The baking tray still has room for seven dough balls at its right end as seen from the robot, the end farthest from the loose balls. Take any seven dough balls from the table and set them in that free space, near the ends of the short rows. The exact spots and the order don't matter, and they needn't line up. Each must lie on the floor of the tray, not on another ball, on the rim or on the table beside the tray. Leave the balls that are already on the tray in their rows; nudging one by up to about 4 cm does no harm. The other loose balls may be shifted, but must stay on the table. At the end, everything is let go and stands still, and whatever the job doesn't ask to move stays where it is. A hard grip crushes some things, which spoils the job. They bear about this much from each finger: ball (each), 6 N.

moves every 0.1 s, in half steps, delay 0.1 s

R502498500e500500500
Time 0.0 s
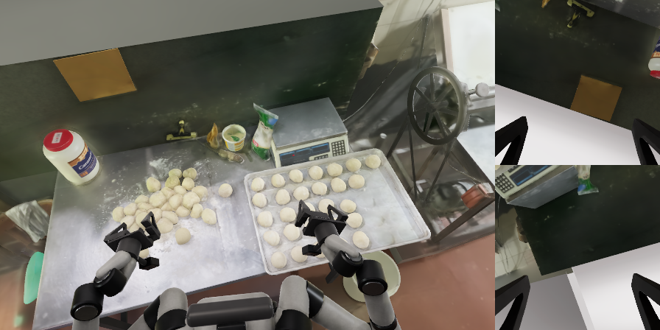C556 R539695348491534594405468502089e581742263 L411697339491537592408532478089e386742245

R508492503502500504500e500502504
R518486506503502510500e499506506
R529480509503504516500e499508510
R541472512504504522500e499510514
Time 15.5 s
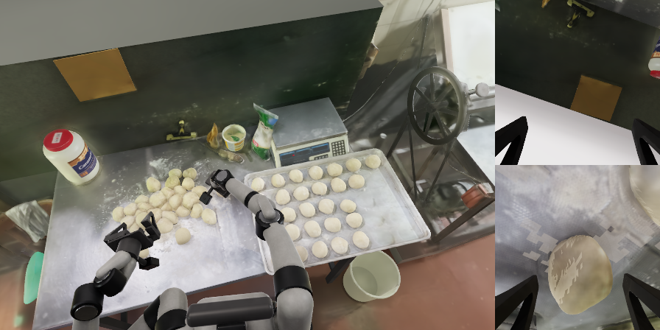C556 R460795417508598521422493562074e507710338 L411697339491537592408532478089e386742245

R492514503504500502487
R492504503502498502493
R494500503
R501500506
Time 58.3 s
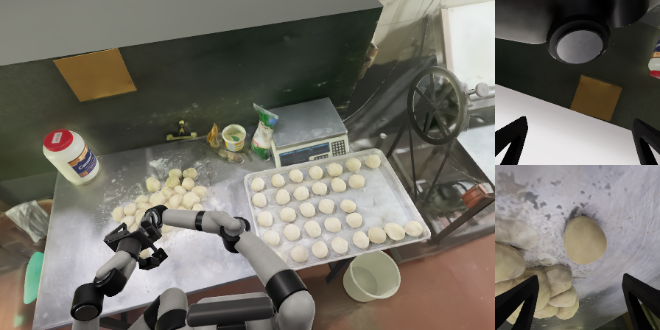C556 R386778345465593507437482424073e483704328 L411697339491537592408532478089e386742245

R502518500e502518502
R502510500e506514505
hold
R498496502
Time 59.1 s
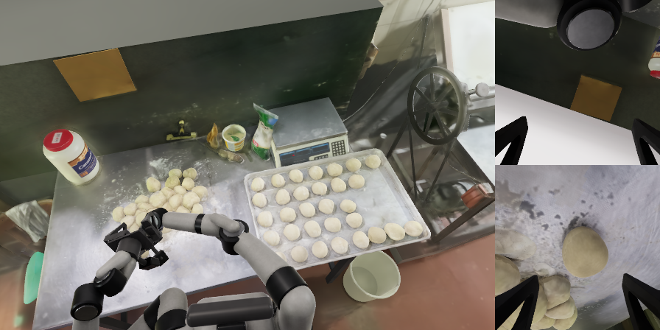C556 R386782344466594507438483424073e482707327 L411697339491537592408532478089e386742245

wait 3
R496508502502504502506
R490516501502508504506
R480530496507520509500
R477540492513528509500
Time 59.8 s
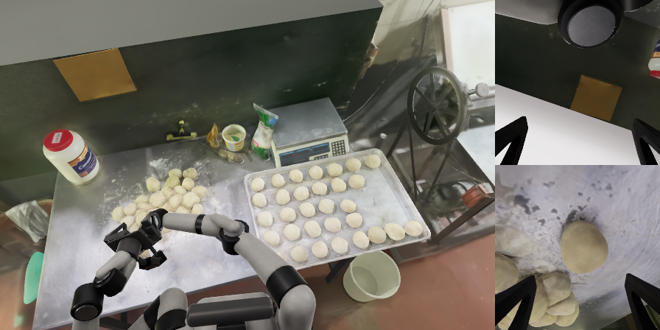C556 R384782346463592511434482427078e482709327 L411697339491537592408532478089e386742245

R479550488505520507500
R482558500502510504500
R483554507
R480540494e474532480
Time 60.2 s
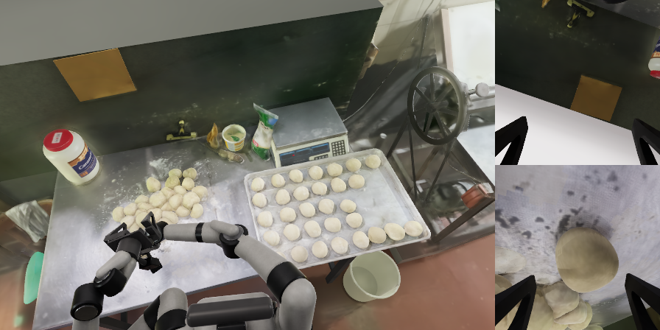C556 R380792347462590521425483436078e481715326 L411697339491537592408532478089e386742245

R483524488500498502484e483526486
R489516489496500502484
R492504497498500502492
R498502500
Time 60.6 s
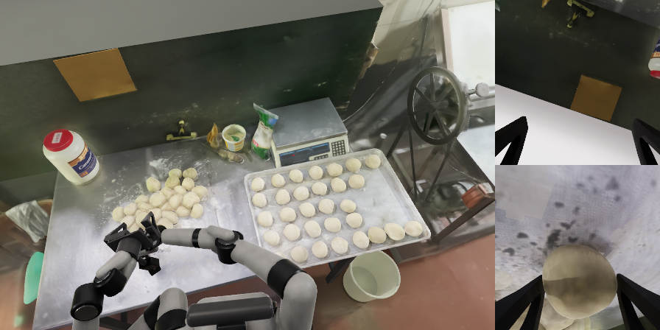C556 R378796346461590522426484435062e478719324 L411697339491537592408532478089e386742245

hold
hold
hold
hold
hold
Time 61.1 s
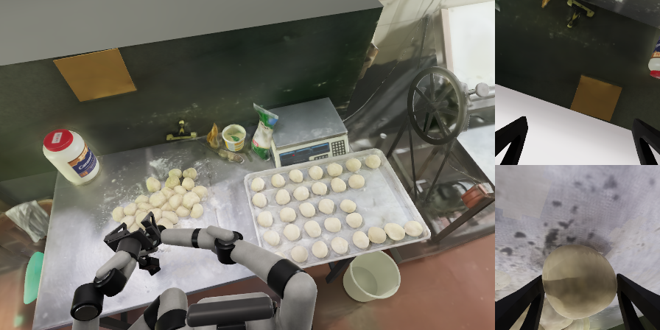C556 R377796346461590521426483435062e477719323 L411697339491537592408532478089e386742245

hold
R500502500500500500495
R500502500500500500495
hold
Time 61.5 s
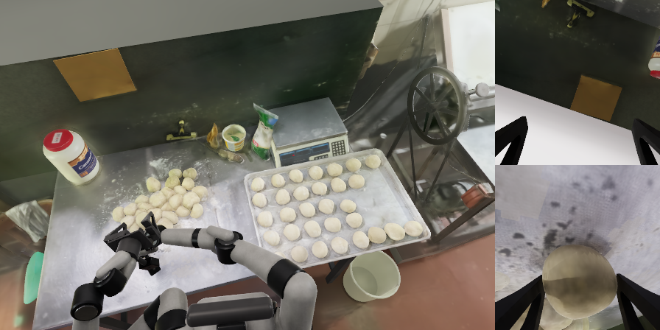C556 R377796346461590521426483435060e477719323 L411697339491537592408532478089e386742245

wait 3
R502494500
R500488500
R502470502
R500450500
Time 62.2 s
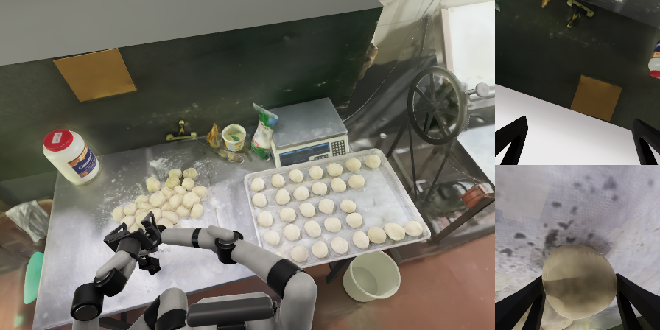C556 R378796346461590520426482435059e478718324 L411697339491537592408532478089e386742245

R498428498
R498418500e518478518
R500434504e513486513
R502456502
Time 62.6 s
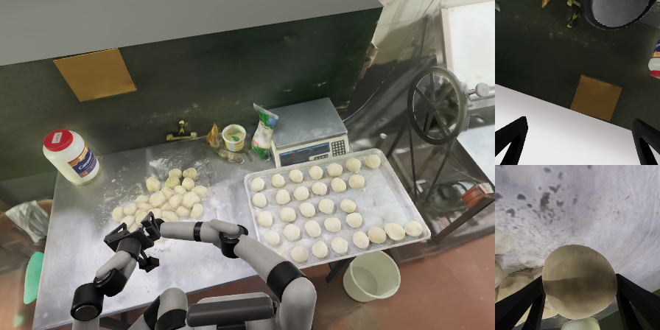C556 R377782346460589520426481435059e481714327 L411697339491537592408532478089e386742245

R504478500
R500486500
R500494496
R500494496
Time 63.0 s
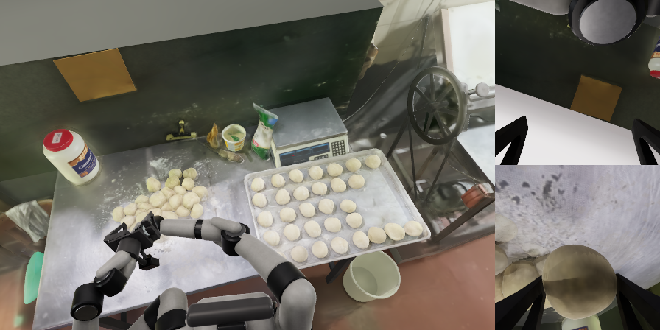C556 R377779346461590520426482435059e482713328 L411697339491537592408532478089e386742245

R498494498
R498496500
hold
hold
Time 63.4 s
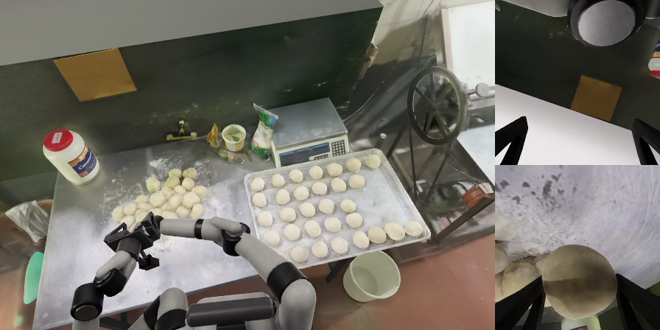C556 R377778346461590521426482435059e482713328 L411697339491537592408532478089e386742245

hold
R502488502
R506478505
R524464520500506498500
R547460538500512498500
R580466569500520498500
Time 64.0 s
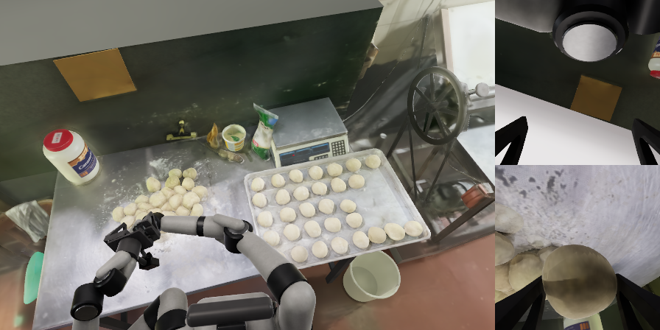C556 R379774346461590520425482436059e484711329 L411697339491537592408532478089e386742245

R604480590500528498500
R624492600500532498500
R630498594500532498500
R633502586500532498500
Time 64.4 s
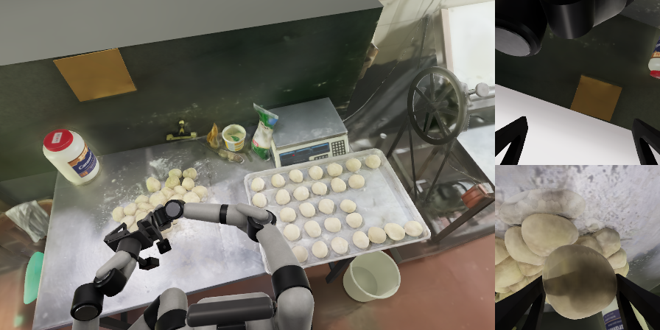C556 R400768362466591526415483450059e504710337 L411697339491537592408532478089e386742245

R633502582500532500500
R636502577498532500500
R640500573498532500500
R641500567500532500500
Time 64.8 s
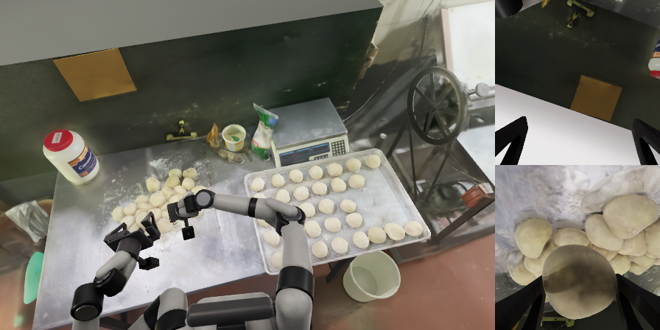C556 R426769377473591531406482470059e525708339 L411697339491537592408532478089e386742245

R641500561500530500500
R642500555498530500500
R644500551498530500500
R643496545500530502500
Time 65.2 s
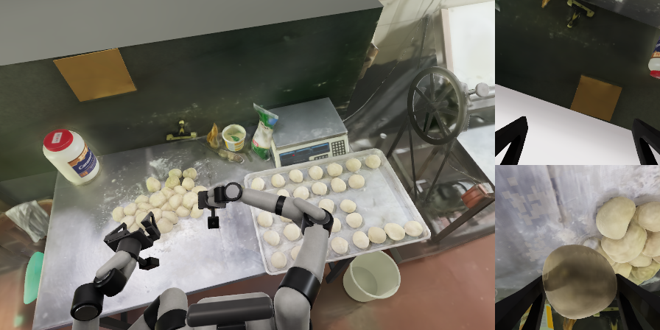C556 R454769388482592535402484490059e544704334 L411697339491537592408532478089e386742245

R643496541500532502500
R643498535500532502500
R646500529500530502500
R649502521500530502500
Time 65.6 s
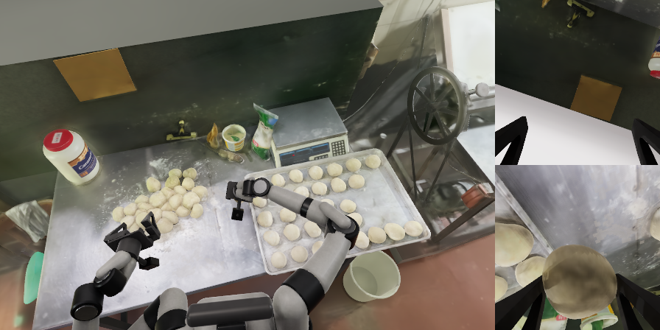C556 R479768396488592537402484509059e558700327 L411697339491537592408532478089e386742245

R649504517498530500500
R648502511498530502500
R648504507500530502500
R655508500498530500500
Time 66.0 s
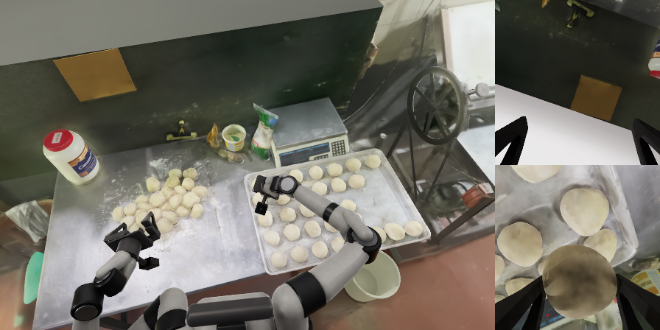C556 R511767401496592539406482531059e569694316 L411697339491537592408532478089e386742245

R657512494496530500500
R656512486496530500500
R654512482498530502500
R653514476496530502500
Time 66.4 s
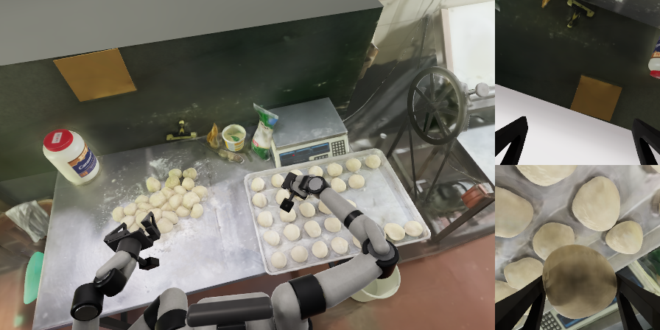C556 R541766401503592539415482549059e576690305 L411697339491537592408532478089e386742245

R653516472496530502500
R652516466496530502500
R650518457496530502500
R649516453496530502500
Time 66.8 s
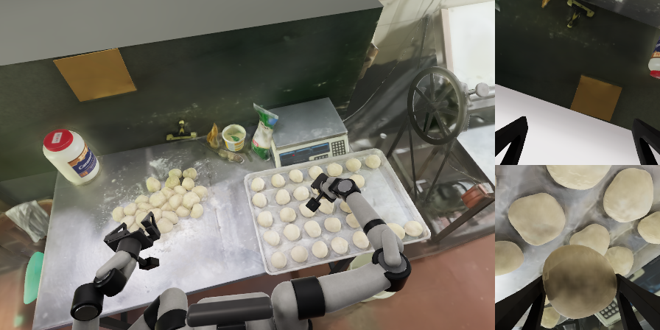C556 R571765397510592537427482566059e579687297 L411697339491537592408532478089e386742245

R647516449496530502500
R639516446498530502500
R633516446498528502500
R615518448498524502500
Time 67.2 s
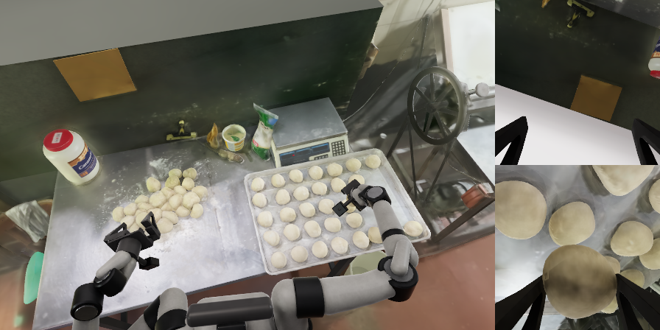C556 R599767389517593532442483580059e581686292 L411697339491537592408532478089e386742245

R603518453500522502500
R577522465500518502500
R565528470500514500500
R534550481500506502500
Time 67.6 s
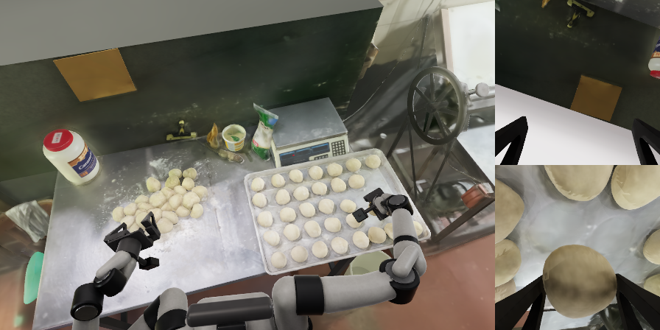C556 R619770380521594528454484587059e581687292 L411697339491537592408532478089e386742245

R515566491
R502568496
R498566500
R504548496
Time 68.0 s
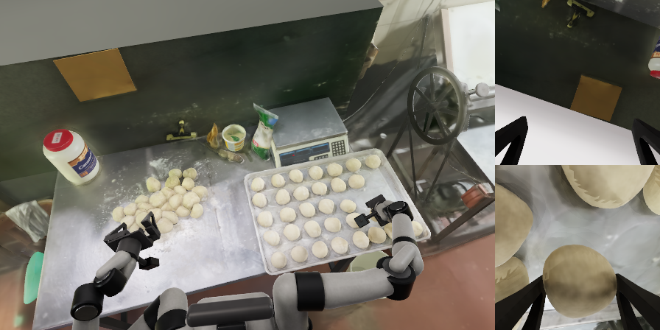C556 R621780379519594529456482588059e582691294 L411697339491537592408532478089e386742245

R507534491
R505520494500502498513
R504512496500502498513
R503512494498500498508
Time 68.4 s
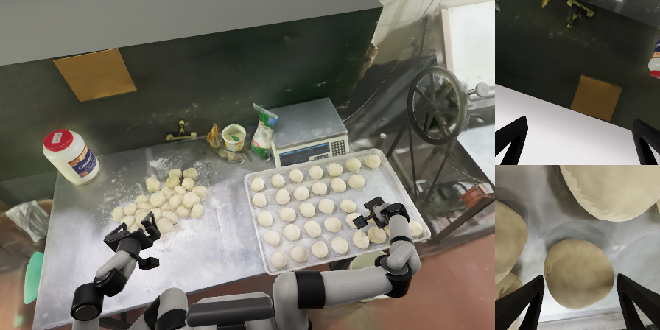C556 R622784379520594529457482588067e582693296 L411697339491537592408532478089e386742245

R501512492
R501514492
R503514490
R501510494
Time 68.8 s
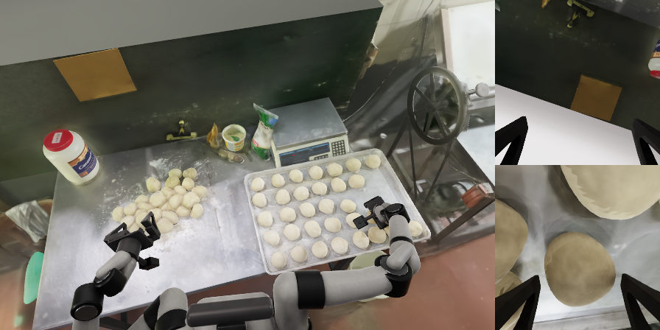C556 R622785379521594529457482589071e582693296 L411697339491537592408532478089e386742245

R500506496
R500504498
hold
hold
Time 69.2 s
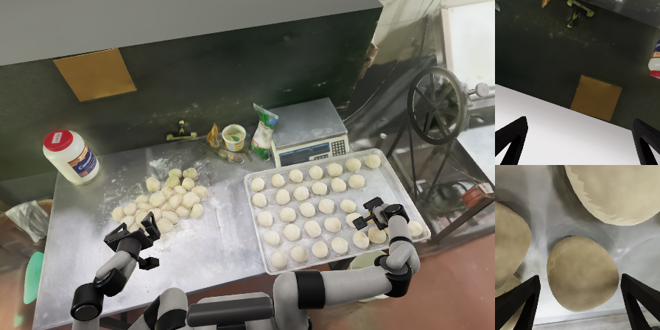C556 R622785379521594528456483588071e582693296 L411697339491537592408532478089e386742245

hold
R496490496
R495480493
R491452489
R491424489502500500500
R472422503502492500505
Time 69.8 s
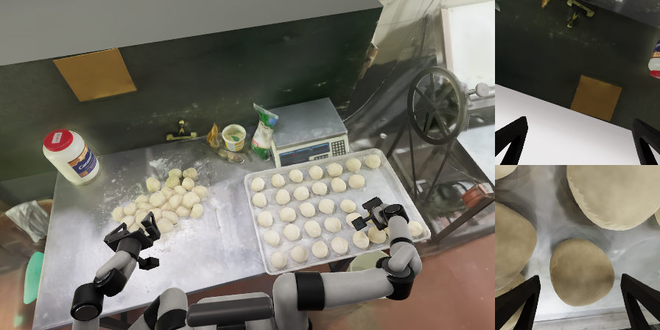C556 R620781378520594528455483588071e582691294 L411697339491537592408532478089e386742245

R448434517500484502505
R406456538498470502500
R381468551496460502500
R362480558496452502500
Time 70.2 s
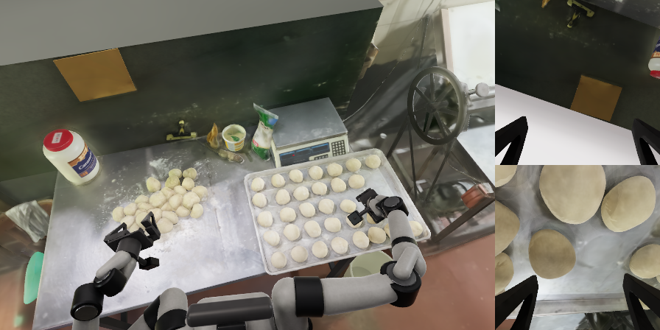C556 R608770382516594531444483581074e581686290 L411697339491537592408532478089e386742245

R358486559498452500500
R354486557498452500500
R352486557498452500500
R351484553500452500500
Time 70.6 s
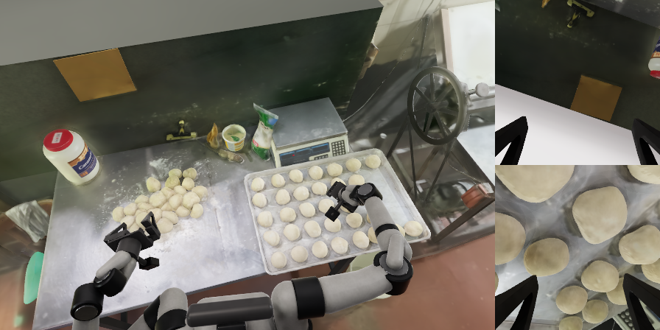C556 R580771391505595530420485559075e579687298 L411697339491537592408532478089e386742245

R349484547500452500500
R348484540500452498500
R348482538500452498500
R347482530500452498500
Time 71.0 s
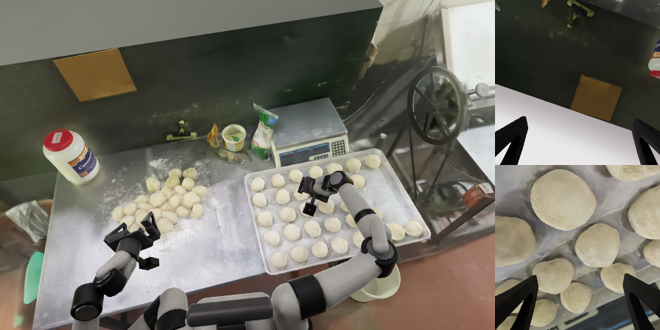C556 R550771398495596528405486530075e574691309 L411697339491537592408532478089e386742245

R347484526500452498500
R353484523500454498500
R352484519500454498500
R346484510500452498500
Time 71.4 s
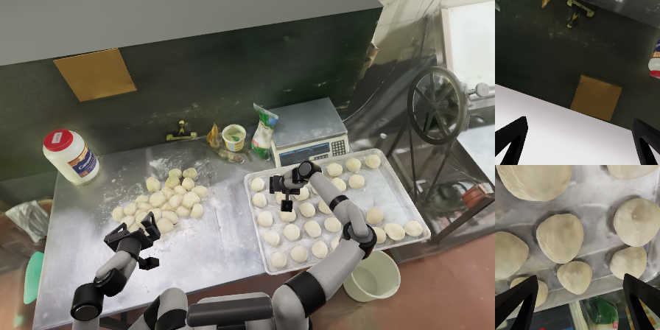C556 R520771401487596523401488496075e564695321 L411697339491537592408532478089e386742245

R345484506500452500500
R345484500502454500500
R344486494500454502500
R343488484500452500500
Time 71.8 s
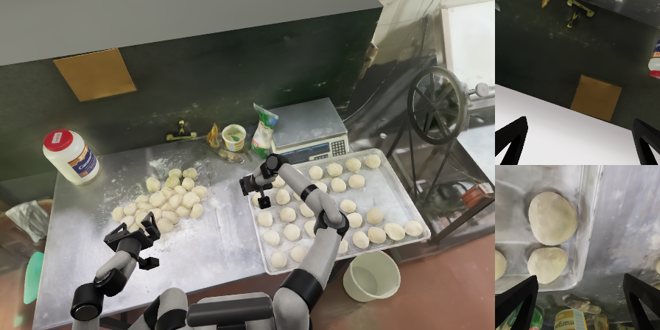C556 R491769401483597518407491464075e548700333 L411697339491537592408532478089e386742245

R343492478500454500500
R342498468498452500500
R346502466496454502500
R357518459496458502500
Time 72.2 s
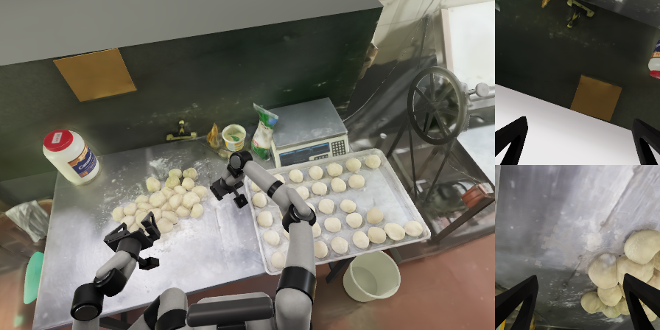C556 R462769397481597513424494435075e527706340 L411697339491537592408532478089e386742245

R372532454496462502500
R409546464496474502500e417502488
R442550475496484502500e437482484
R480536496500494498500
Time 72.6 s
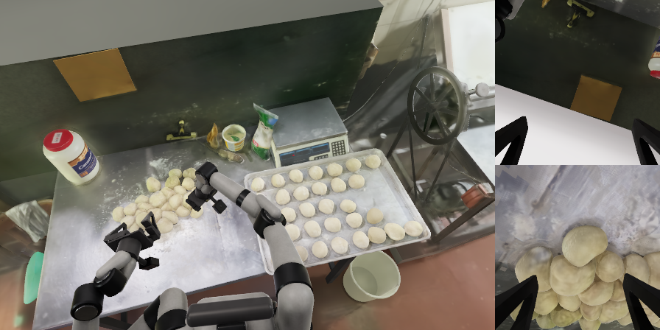C556 R439777388477597505442490419075e507712340 L411697339491537592408532478089e386742245

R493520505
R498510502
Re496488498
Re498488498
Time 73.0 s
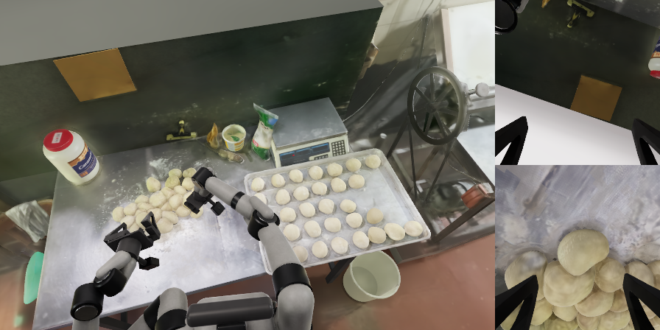C556 R437782389478597505443492418075e503711338 L411697339491537592408532478089e386742245

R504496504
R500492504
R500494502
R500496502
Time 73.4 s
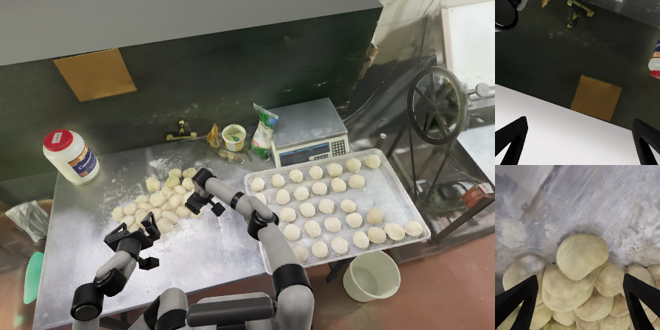C556 R438782388478598505443492418075e503710338 L411697339491537592408532478089e386742245

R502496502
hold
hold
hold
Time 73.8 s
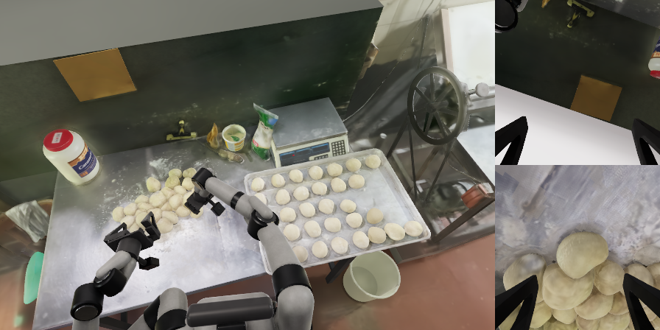C556 R438782389478598505443491418075e503710338 L411697339491537592408532478089e386742245

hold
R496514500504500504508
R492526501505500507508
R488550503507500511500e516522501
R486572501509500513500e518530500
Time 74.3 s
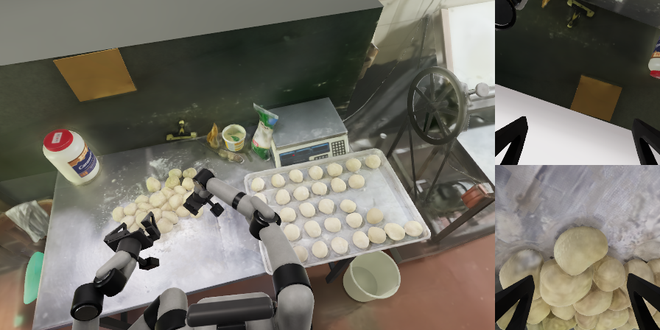C556 R435784389474596508444491418081e504712339 L411697339491537592408532478089e386742245

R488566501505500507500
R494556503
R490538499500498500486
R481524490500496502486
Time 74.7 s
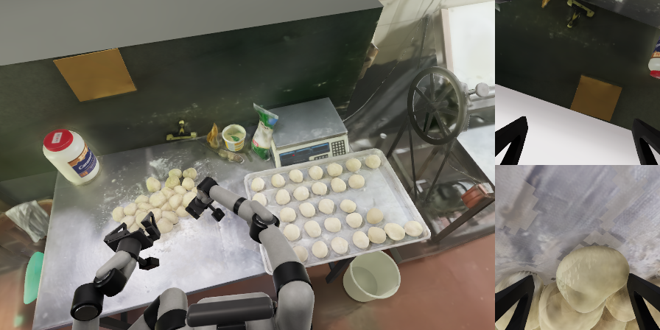C556 R434795391470595512443492418078e503716338 L411697339491537592408532478089e386742245

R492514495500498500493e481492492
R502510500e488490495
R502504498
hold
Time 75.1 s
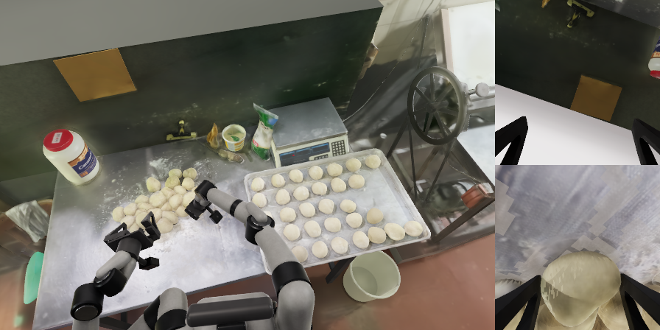C556 R432797390470595511444491418067e500716337 L411697339491537592408532478089e386742245

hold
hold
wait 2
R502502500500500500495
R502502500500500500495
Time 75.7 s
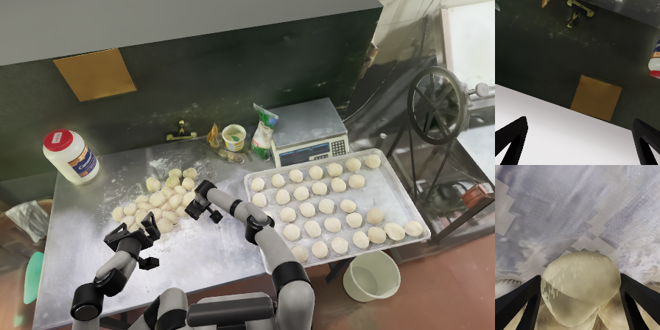C556 R432797390470595511444491418067e500716337 L411697339491537592408532478089e386742245

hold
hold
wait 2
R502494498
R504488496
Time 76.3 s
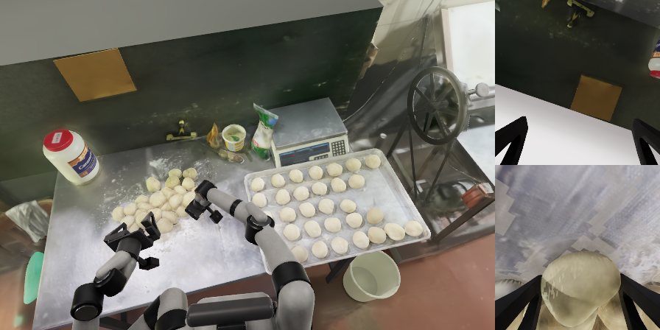C556 R432797390469595510444491418065e501716337 L411697339491537592408532478089e386742245

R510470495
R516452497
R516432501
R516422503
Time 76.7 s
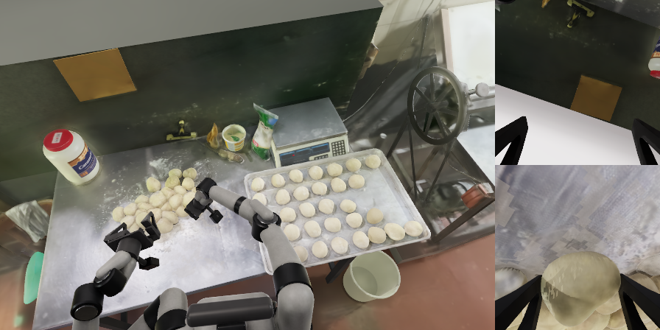C556 R433791388469594509444490418065e505713338 L411697339491537592408532478089e386742245

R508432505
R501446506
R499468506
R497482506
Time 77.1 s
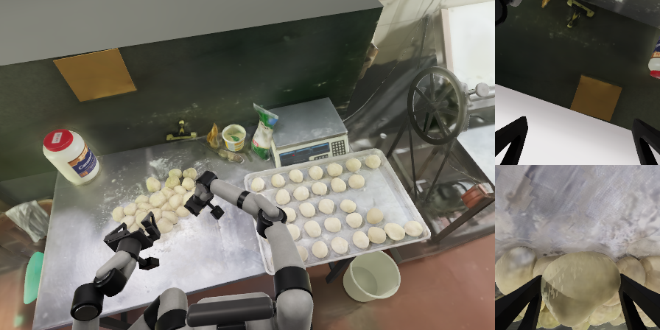C556 R435781387470595510445491417065e509708339 L411697339491537592408532478089e386742245

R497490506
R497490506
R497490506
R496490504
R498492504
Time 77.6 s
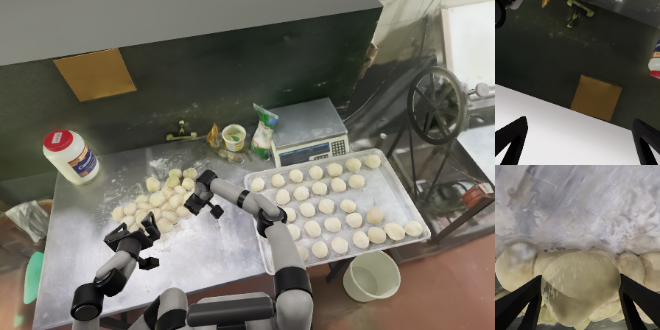C556 R435780387470595510444491417065e509707339 L411697339491537592408532478089e386742245

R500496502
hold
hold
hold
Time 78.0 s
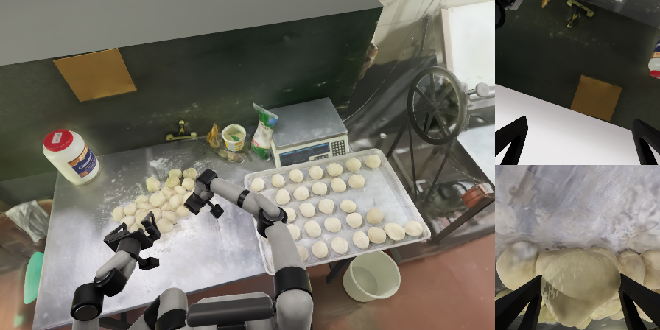C556 R435780388470595510444491418065e509707339 L411697339491537592408532478089e386742245

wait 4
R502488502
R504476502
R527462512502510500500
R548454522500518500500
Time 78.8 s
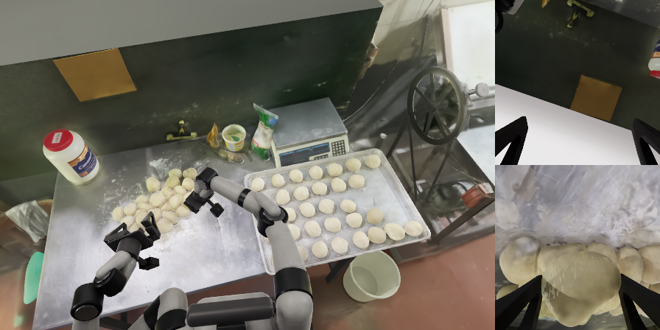C556 R435777388470595510444491418065e510706339 L411697339491537592408532478089e386742245

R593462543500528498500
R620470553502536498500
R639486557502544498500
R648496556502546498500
